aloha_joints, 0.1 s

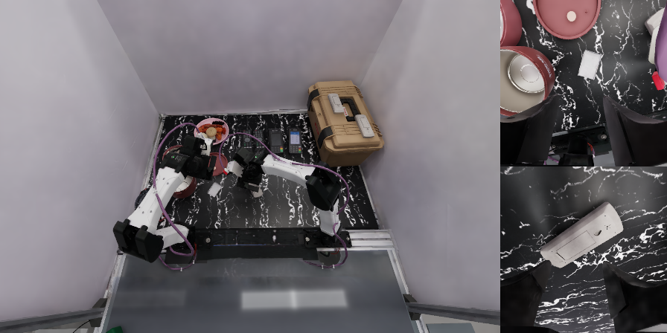R joints 54 112 88 -51 -1 -26, 251 11 66, 14 21 -97, 98 -19 11, 68. L joints -19 68 67 -60 -2 -2, 239 227 181, 48 -12 -87, -26 -96 -1, 60. Camera -179 32 952, 50 0 -86, -1 -100 0
[-0.333, 1.188, 1.172, -1.047, -0.041, -0.041, 0.65, 0.935, 1.953, 1.543, -0.891, -0.019, -0.450, 0.74]

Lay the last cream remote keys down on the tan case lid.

[-0.333, 1.188, 1.172, -1.047, -0.041, -0.041, 0.65, 0.951, 1.859, 1.438, -0.740, 0.090, -0.193, 0.74]
